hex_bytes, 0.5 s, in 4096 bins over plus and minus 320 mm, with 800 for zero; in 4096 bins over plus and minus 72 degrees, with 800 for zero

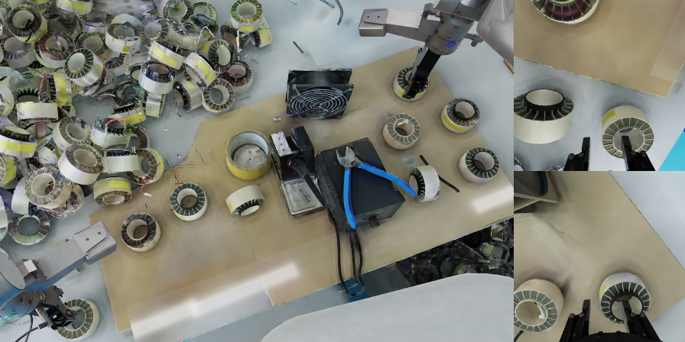R 314 784 502, -2 100 0, 35 0 94, 38. L -327 785 71, 0 100 1, 63 0 -78, 38. Camera 832, 0 93 37, 100 0 0

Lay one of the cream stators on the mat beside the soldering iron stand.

7F880085B7FF7F97FE7A880280B8617FB7FE8017A6
